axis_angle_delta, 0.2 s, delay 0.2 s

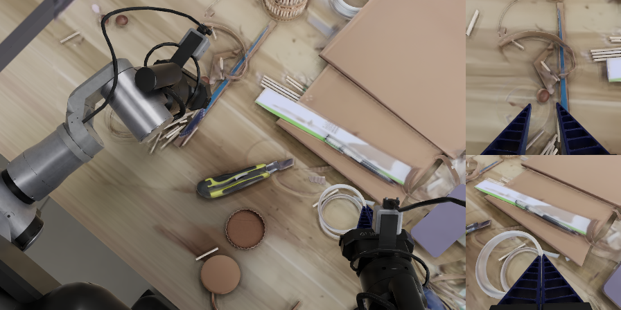R 425 -86 64, 62 49 -61, 62 -78 -1, 4. L 438 326 49, 57 3 -82, 5 -100 0, 38. Camera 171 32 1023, 19 14 -97, 61 -79 0

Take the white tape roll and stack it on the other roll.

right position: -0.2 -1.1 -0.7; rotation: -0.32 0.08 -0.94 1.9; gripper: 0.0
left position: 0.0 0.0 0.0; gripper: 3.8
